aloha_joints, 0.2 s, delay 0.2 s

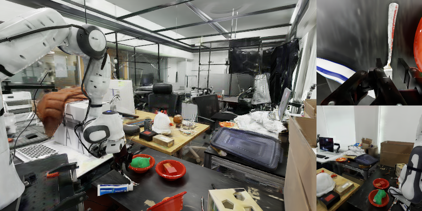R joints 19 52 7 -133 36 197 68, 445 149 65, 17 2 -99, 98 14 17, 28. Camera 168 -564 577, 56 80 -20, 82 -57 0
[0.329, 0.900, 0.125, -2.313, 0.627, 3.435, 1.179, 0.32]

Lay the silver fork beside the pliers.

[0.353, 0.910, 0.097, -2.278, 0.639, 3.401, 1.199, 0.33]
